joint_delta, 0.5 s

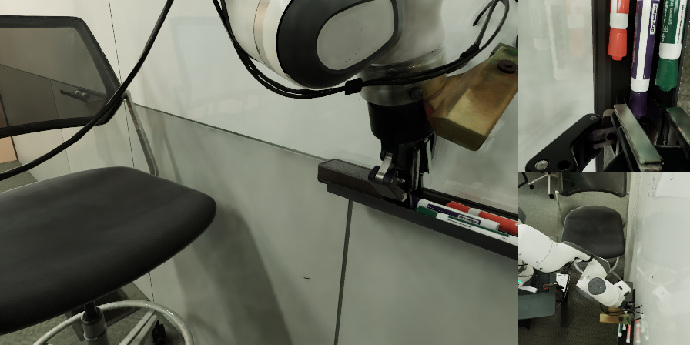R joints -35 25 10 -118 10 168 -114, 631 -292 129, 41 -9 -91, -89 18 -42, 29. Camera 155 -373 336, 76 54 -37, 58 -82 -1

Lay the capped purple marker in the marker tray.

R478370511432520436490499
